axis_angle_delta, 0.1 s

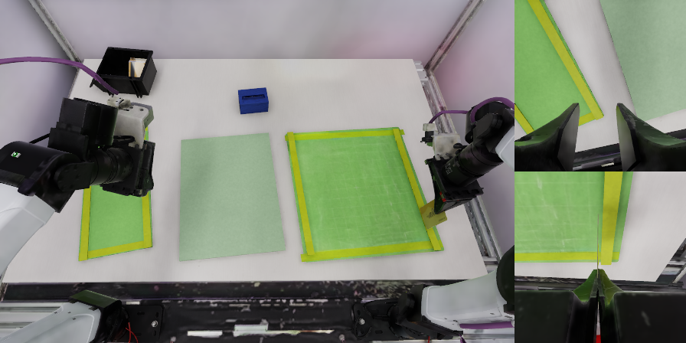R 229 -405 88, 0 0 -100, 9 -100 0, 1. L 258 237 170, 50 -12 -86, -25 -97 0, 35. Camera 3 8 709, 45 -1 -89, -1 -100 1

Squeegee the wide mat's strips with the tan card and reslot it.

right position: -0.7 0.0 0.0; rotation: 0.05 0.81 -0.58 0.7; gripper: 0.0
left position: 0.0 0.0 0.0; rotation: 0.32 0.54 -0.77 0.1; gripper: 3.6
